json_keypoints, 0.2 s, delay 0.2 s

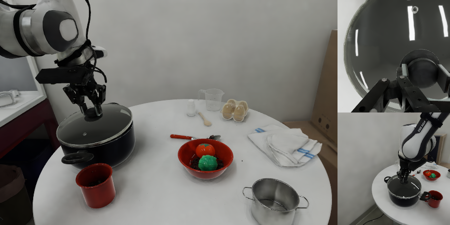R 563 179 167, 9 3 -100, -30 95 0, 44. Camera 148 -364 453, 77 47 -44, 49 -87 -7
{"arm": {"points": [552.1, 176.3, 286.4, 572.5, 148.8, 167.0, 552.9, 210.1, 166.9]}}

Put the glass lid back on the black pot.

{"arm": {"points": [546.9, 174.4, 281.8, 561.2, 166.0, 162.3, 553.7, 189.6, 162.3]}}
